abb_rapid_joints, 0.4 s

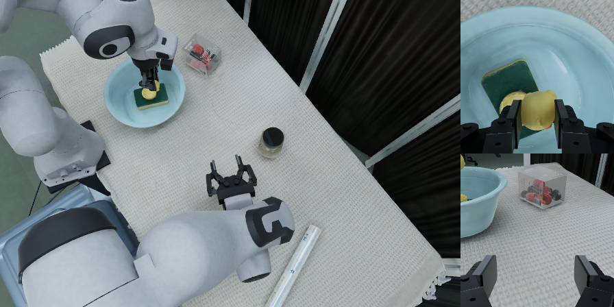R joints 9 4 -7 -160 102 114 151, 371 -49 137, 26 90 -34, 96 -28 0, 60. L joints 1 -29 5 -168 0 134 -3, 301 269 161, -8 -6 -100, -59 -80 9, 25. Camera 255 -270 1039, 15 25 -96, 87 -49 1
T_ROB_R: MoveAbsJ [8.6,4.2,-7.1,-160.1,101.5,113.7,151.4], vmax, fine, tool0;
T_ROB_R: g_MoveTo 59.7;
T_ROB_L: MoveAbsJ [0.6,-28.5,5.4,-167.6,0.0,134.3,-3.2], vmax, fine, tool0;
T_ROB_L: g_MoveTo 24.8;

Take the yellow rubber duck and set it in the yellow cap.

T_ROB_R: MoveAbsJ [8.6,4.2,-7.1,-160.1,101.6,113.7,151.4], vmax, fine, tool0;
T_ROB_R: g_MoveTo 60.0;
T_ROB_L: MoveAbsJ [3.4,-23.0,10.3,-170.2,4.2,141.2,6.6], vmax, fine, tool0;
T_ROB_L: g_MoveTo 0.0;
